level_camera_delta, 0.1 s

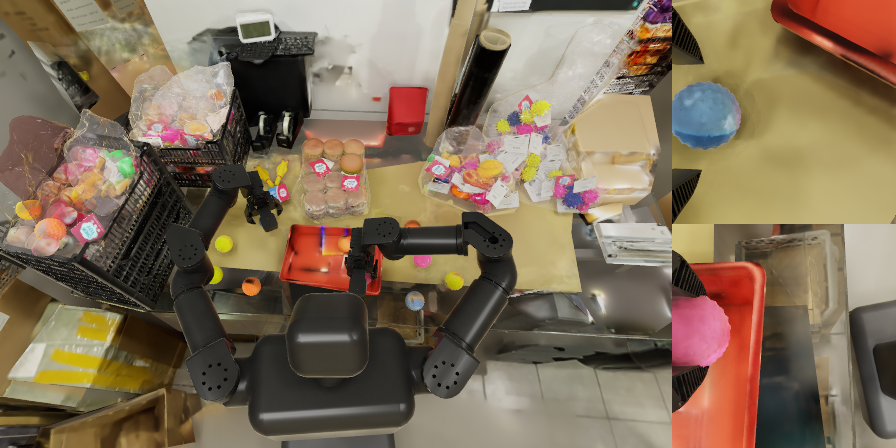R 79 1134 438, 11 99 0, -99 11 12, 47. L -270 1143 669, -5 99 11, -92 0 -40, 81. Camera 1198, -1 87 49, 100 1 0

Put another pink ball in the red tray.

R502524499499500499457 L500521501499500500496
